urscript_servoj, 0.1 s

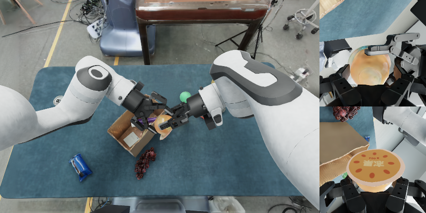R joints 1 6 1 -129 60 94 47, 420 -20 273, -34 85 -40, -71 5 71, 61. L joints 45 16 -55 -126 -51 102 -53, 418 -20 272, -43 -81 -40, 56 -58 59, 82. Camera 225 -29 847, 40 4 -91, 6 -100 -2
servoj([0.0153, 0.1078, 0.0221, -2.2556, 1.0438, 1.6398, 0.8181]) # right
rq_move(73) # right
servoj([0.7773, 0.2789, -0.9551, -2.1971, -0.8846, 1.7789, -0.9168]) # left
rq_move(8) # left

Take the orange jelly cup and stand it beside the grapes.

servoj([0.0168, 0.1103, 0.0203, -2.2499, 1.0387, 1.6318, 0.8203]) # right
rq_move(193) # right
servoj([0.7731, 0.2841, -0.9553, -2.1967, -0.8786, 1.7828, -0.9185]) # left
